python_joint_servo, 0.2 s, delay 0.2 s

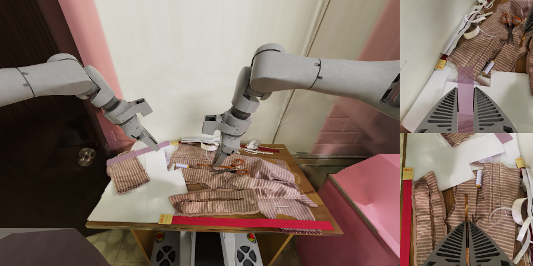R joints -3 -42 -83 -119 43 -77 39, 209 -33 89, 10 23 -97, 99 -10 7, 2. L joints 6 70 82 -104 -41 48 -50, 307 223 100, 21 -40 -89, -91 -42 -2, 35. Base. Camera -231 26 549, 81 1 -58, 0 -100 0
right.servo_j([-0.050, -0.730, -1.449, -2.081, 0.756, -1.351, 0.674])
right.gripper.move(0.002)
left.servo_j([0.103, 1.216, 1.437, -1.811, -0.710, 0.839, -0.878])
left.gripper.move(0.035)
base.move(0.000, 0.000, 0.000)

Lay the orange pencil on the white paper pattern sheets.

right.servo_j([-0.005, -0.594, -1.475, -2.026, 1.147, -1.386, 0.310])
right.gripper.move(0.000)
left.servo_j([0.129, 1.271, 1.383, -1.844, -0.855, 0.978, -0.718])
left.gripper.move(0.031)
